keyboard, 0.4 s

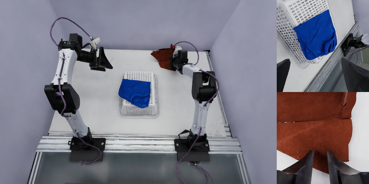R 271 930 706, -13 64 76, 98 0 17, 26. L -162 707 514, 82 54 20, 58 -74 -34, 87. Camera 961, 2 89 45, 100 -2 0

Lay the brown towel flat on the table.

R> d6 s47 x1
